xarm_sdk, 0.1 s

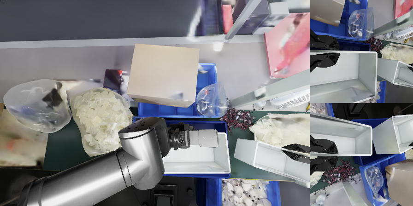R 361 -494 320, 14 51 -85, 96 -28 0, 5. L 420 -127 329, 2 -52 -86, -100 -3 0, 5. Camera 445 -1 920, 18 7 -98, 1 -100 -7
right.set_servo_cartesian([361.1, -494.4, 319.9, -179.8, -32.0, 73.9])
right.set_gripper_position(47)
left.set_servo_cartesian([419.8, -126.8, 329.2, -179.9, -31.2, -88.1])
left.set_gripper_position(47)

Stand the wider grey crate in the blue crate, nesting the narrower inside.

right.set_servo_cartesian([361.4, -494.7, 320.1, -179.8, -32.1, 73.9])
right.set_gripper_position(0)
left.set_servo_cartesian([420.2, -145.3, 304.9, -180.6, -31.4, -89.6])
left.set_gripper_position(0)
